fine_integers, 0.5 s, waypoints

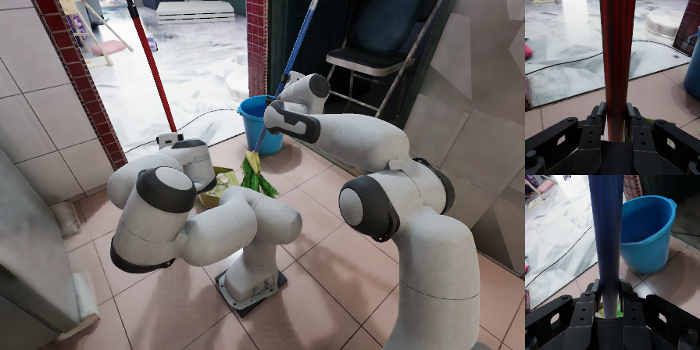R 333 575 443, 20 80 -57, 80 -47 -38, 20. L -15 768 282, 43 78 -46, 88 -47 3, 22. Camera -304 -142 917, 48 59 -65, 78 -63 0
33334,57491,44344,-20761,-9425,-7366,2008,-1537,76843,28153,-19775,-12129,-12247,2159

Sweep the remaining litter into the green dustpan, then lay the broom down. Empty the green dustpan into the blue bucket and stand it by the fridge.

35123,55883,45408,-20770,-9532,-7527,34,-3692,77345,29144,-19695,-12564,-12827,0
